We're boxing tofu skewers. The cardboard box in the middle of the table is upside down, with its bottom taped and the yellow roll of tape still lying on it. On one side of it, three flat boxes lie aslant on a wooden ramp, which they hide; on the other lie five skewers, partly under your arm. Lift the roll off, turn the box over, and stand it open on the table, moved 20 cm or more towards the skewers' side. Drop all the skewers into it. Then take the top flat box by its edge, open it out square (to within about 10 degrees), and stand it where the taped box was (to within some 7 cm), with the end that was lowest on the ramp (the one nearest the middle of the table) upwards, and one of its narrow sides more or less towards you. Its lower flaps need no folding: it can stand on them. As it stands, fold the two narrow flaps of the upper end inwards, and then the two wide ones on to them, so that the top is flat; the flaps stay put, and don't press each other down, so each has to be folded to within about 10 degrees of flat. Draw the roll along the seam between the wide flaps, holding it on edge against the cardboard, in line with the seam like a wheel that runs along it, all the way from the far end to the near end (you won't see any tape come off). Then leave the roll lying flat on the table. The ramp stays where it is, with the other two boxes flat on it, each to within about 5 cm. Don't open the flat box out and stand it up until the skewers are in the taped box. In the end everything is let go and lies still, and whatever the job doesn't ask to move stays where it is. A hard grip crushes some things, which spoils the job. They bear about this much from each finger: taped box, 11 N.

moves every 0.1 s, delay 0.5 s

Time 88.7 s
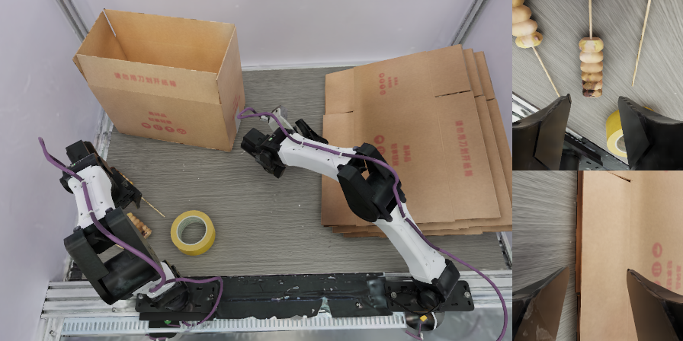C562 R535728391558542570563423494063 L406726340481597515563501578051

L493522505504503503500
L492518509505503504500
L492516509505503503500
L493515507504503503500
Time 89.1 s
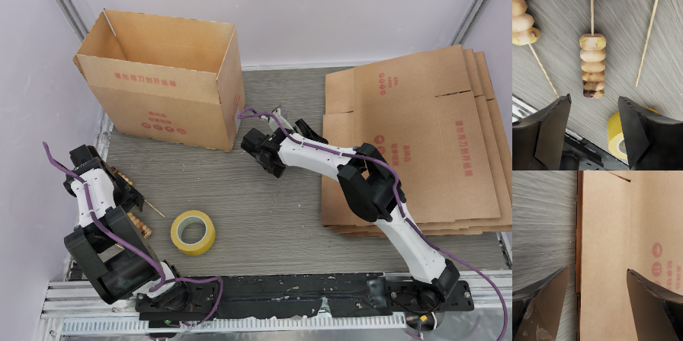C562 R535728391558542570563423494063 L408730338482598512563501578051

L493510507503503503500
L494508507503503503500
L495508506503502503500
L495509505503502502500
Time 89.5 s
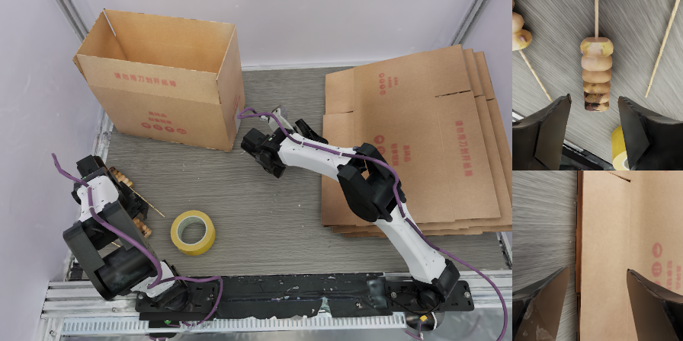C562 R535728391558542570563423494063 L408738336483598512563502578051

L496508504502502502500
L496507505502502502500
L496506505502502502500
L496504504502502502500
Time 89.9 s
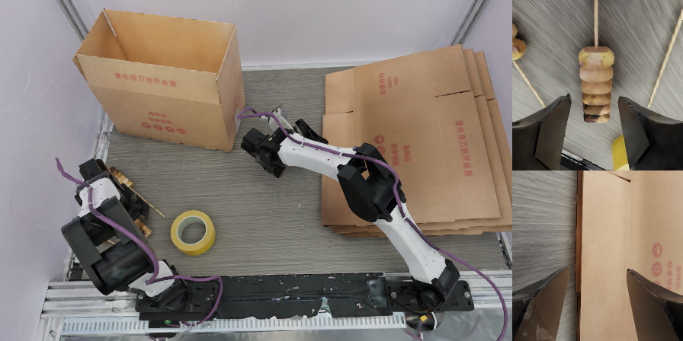C562 R535728391558542570563423494063 L407741337482598513563501578051

L496502504502502502500
L496501504502502502500
L497501503502502502500
L497501503502502502460
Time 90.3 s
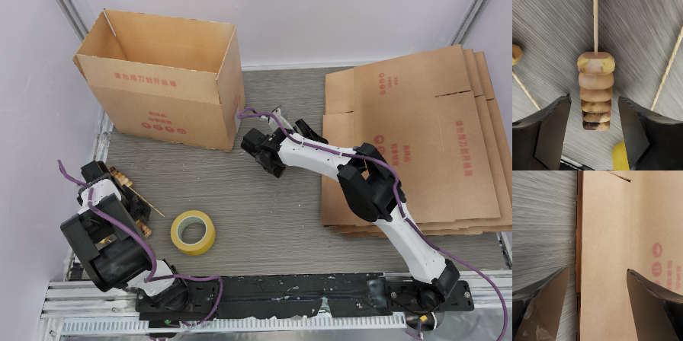C562 R535728391558542570563423494063 L407744337482597513563501578051

L497500502501502502460
L498499502501502501472
L498499502501501501481
L499499501501501501481
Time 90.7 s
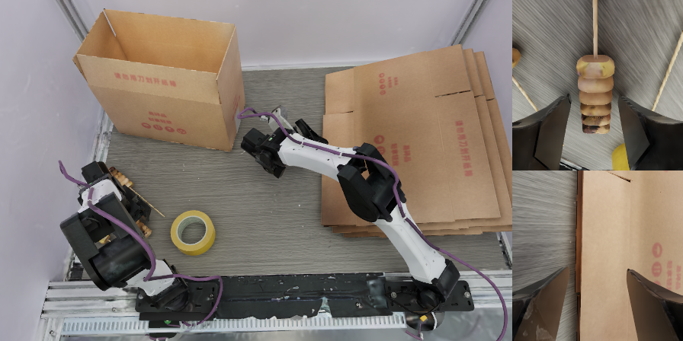C562 R535728391558542570563423494063 L407744337482597514563501578051

L499499501500500500481
hold
hold
hold
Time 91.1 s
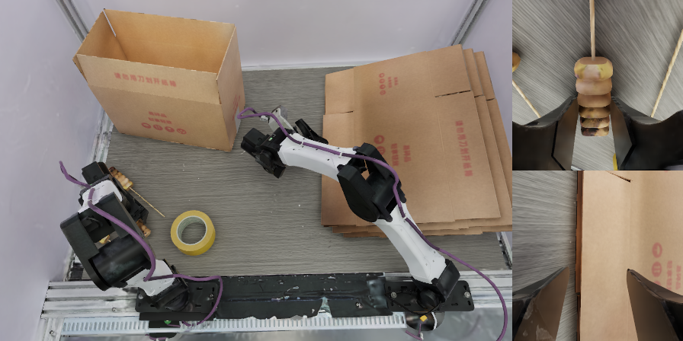C562 R535728391558542570563423494063 L407745338481597515564501577031

hold
L500493500
L500486500
L500469501502501502490
L498453503504502504490
L497437506509506509490
L498430506511509512490
L500429504512512514490
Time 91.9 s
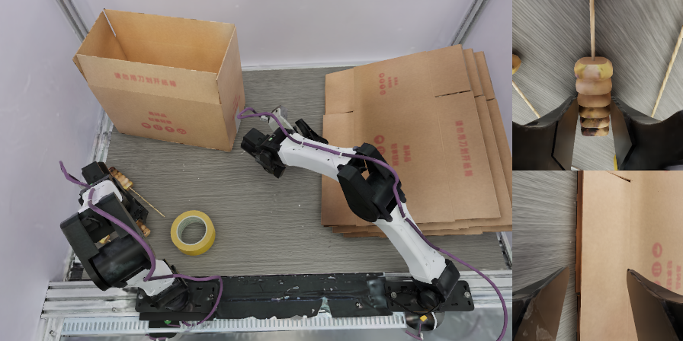C562 R535728391558542570563423494063 L406745338481597515564501576031

L501430503512514515490
L501430504513516515490
L501430506514516515490
L501430509516517515490
